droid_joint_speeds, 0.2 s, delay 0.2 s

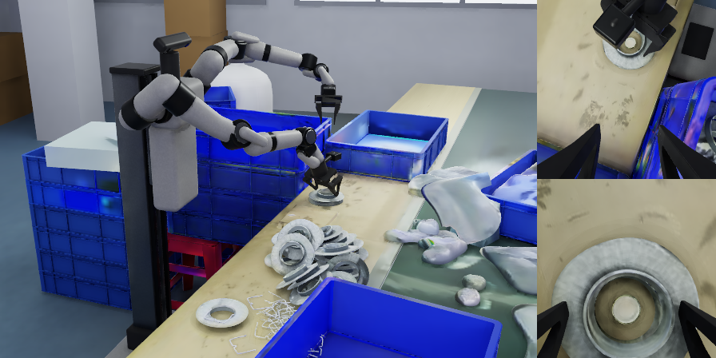R joints -32 -36 -56 -43 10 58 -13, 420 309 23, 17 42 -89, 93 -37 0, 88. L joints -52 94 -48 -86 33 -9 -79, 379 457 238, 13 -45 -88, -96 -28 0, 44. Camera 921 -1651 801, -32 88 -34, 94 35 0

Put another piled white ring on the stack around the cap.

[-0.12, 0.60, -0.04, -1.07, 0.45, 0.51, 0.18, 0.00, 0.00, 0.00, 0.00, 0.00, 0.00, 0.00, 0.00, 0.50]
